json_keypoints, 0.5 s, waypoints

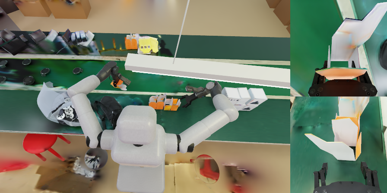R 392 -322 98, -15 71 -69, 99 11 -11, 72. L 565 246 90, 18 5 -98, -91 40 -14, 50. Camera -158 -42 1140, 49 3 -87, 5 -100 0
{"right": {"points": [410.0, -406.2, 180.7, 346.3, -326.6, 102.4, 437.0, -316.5, 92.7]}, "left": {"points": [544.2, 240.5, 207.8, 533.6, 260.2, 84.8, 597.1, 232.6, 94.8]}}

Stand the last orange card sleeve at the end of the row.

{"right": {"points": [409.9, -406.3, 180.7, 346.0, -326.8, 102.4, 437.3, -316.6, 92.7]}, "left": {"points": [459.1, 163.1, 204.9, 432.2, 115.9, 93.0, 496.5, 104.4, 101.8]}}
